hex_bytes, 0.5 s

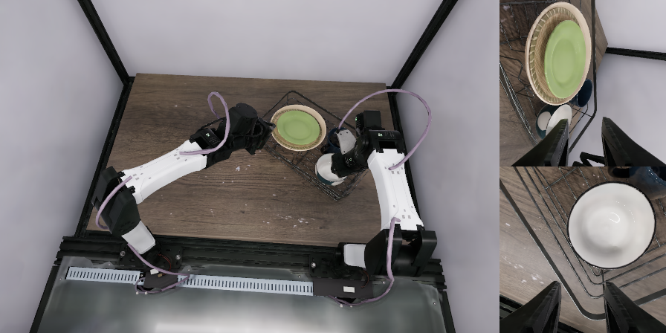R 267 807 408, -16 96 22, 94 8 33, 31. L 57 741 503, 63 53 56, 39 -85 36, 24. Camera 990, 0 89 46, 100 1 0

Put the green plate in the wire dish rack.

800800800800800800A468018017FB8037FC804B85
